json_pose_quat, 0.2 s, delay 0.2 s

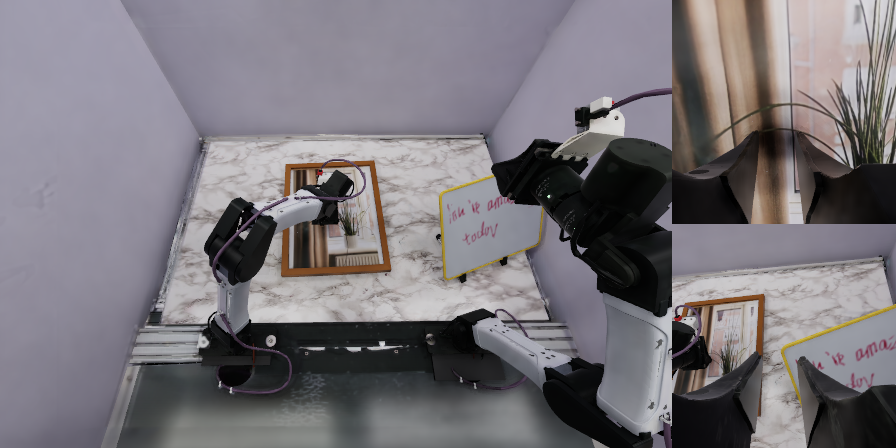R 226 -265 456, 96 8 -26, 3 -98 -17, 31. L 374 74 31, 53 4 -85, 3 -100 -3, 31. Camera -112 42 853, 49 -1 -87, -1 -100 0
{"right": {"position": [0.226, -0.265, 0.456], "rotation": [0.078, -0.794, 0.039, -0.602], "gripper": 0.031}, "left": {"position": [0.374, 0.074, 0.031], "rotation": [0.019, -0.961, -0.010, -0.276], "gripper": 0.031}}

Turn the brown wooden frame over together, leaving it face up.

{"right": {"gripper": 0.032}, "left": {"position": [0.387, 0.074, 0.108], "rotation": [0.010, -0.955, -0.018, -0.295]}}
